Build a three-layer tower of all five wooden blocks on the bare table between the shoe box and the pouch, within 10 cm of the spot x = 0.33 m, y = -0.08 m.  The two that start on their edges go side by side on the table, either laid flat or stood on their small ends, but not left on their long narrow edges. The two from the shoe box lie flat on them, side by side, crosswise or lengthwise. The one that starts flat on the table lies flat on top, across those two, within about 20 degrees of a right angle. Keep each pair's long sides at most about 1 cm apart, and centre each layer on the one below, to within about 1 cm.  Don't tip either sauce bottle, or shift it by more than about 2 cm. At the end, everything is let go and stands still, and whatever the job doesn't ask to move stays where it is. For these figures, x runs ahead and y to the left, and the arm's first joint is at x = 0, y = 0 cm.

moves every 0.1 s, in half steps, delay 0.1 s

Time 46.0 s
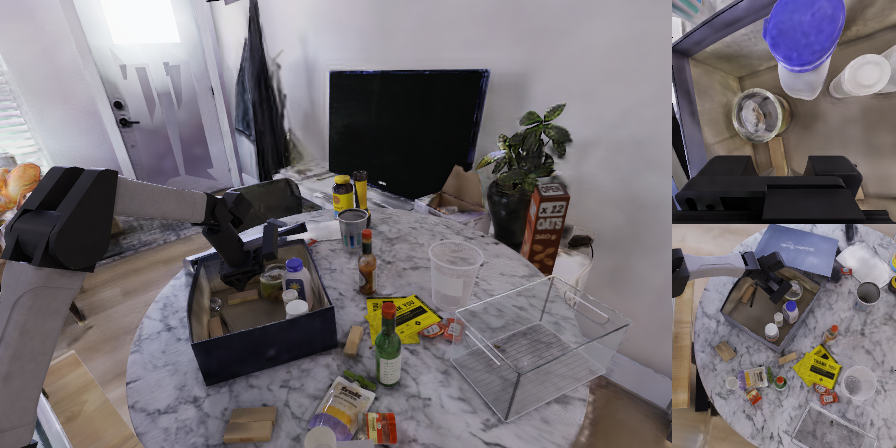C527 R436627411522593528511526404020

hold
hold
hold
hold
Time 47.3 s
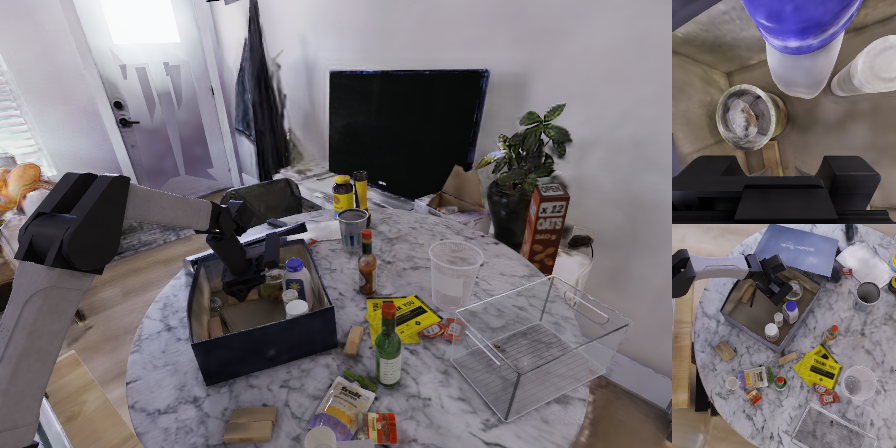C527 R436634411522594526511524404036

R500528510
R502526509
R502520509
R501514507
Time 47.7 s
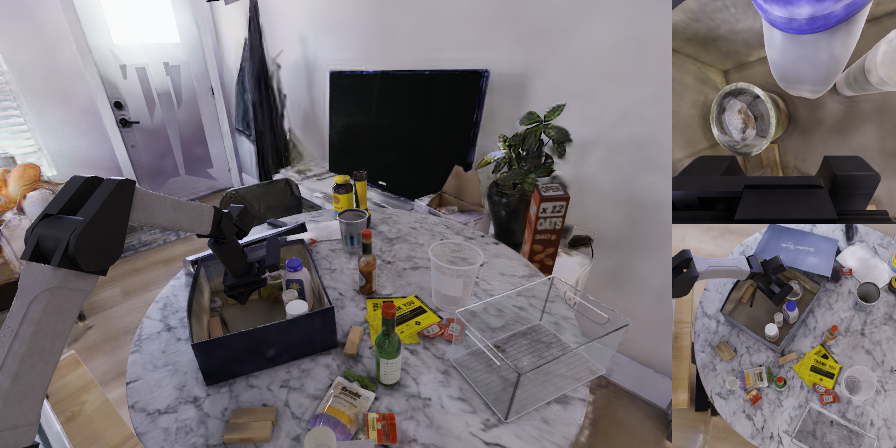C527 R436636412522594526511524404036

R501510504
R501508504
R501508504
R500508503
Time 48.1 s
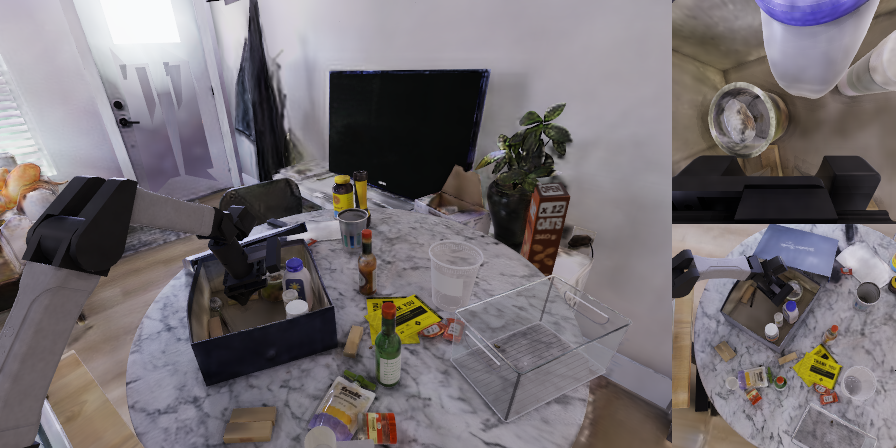C527 R436637413522594526511525404036

R498508501
R497508497
R497506497
hold
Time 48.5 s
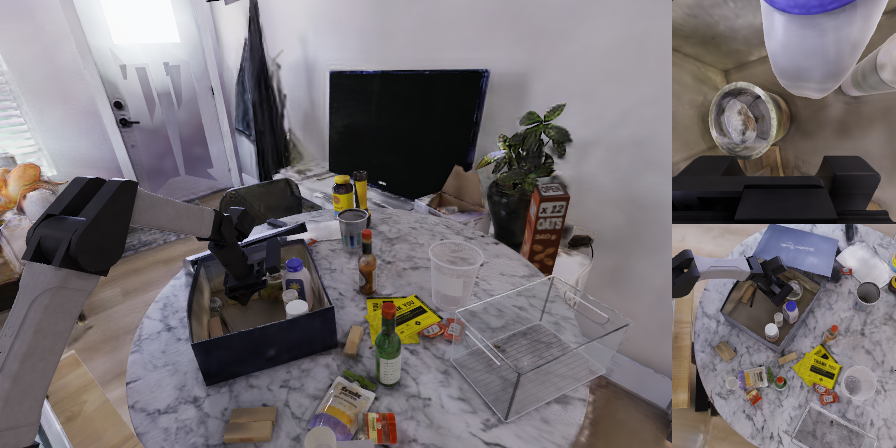C527 R436638413523593528511526404036

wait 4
R500502497
R502506499
R500508500
R500508500
R502508499
R504510486
R510510474
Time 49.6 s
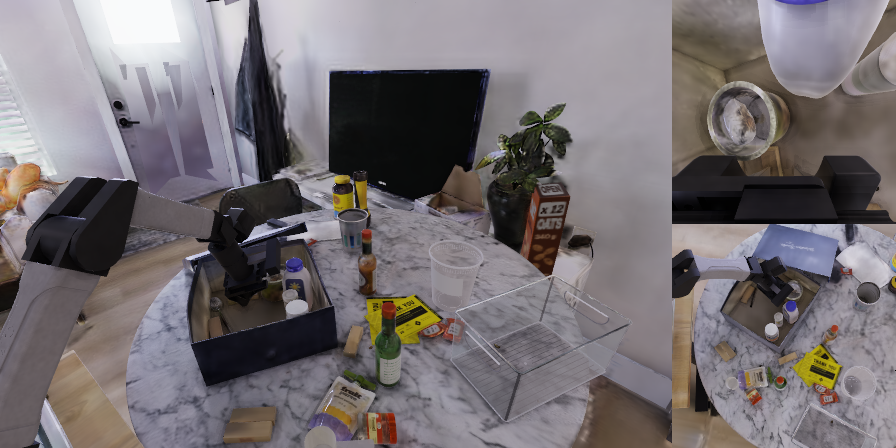C527 R436638413523593528511526404036

R516508453
R524506434
R522506423491498502500
R526504414487498503500
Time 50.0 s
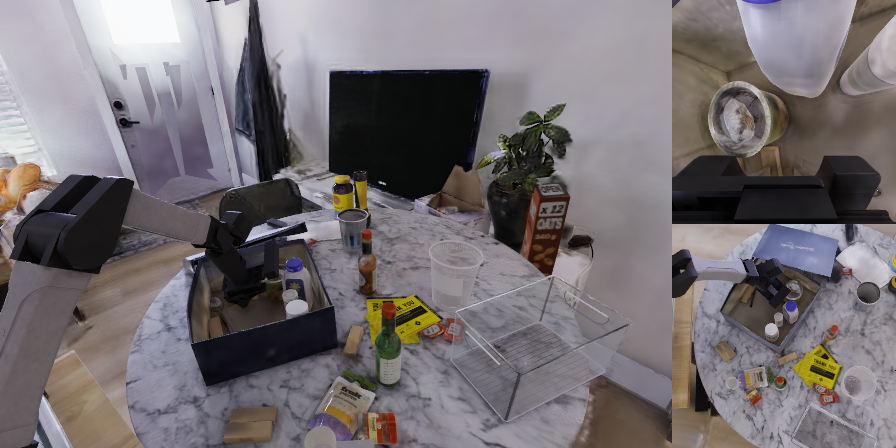C527 R437638410524591533511531406036

R523480430487498503500
R517458445487498503500
R504444473487496503500
R493432498490496500500
